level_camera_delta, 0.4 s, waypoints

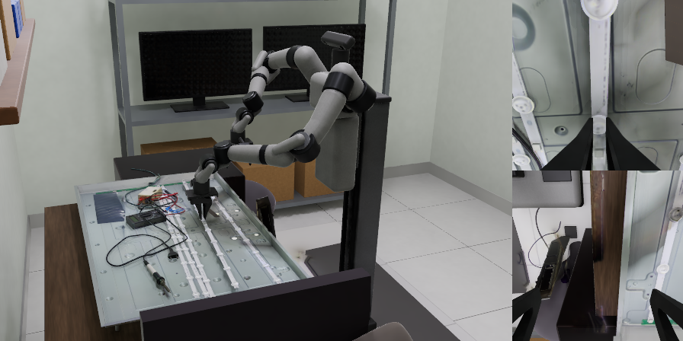R -68 697 1986, 1 100 2, -95 1 -32, 89. L -183 786 1699, 0 100 1, 96 0 29, 10. Camera 859, 0 34 94, 100 0 0

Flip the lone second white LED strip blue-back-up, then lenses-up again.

L498517499500499501495
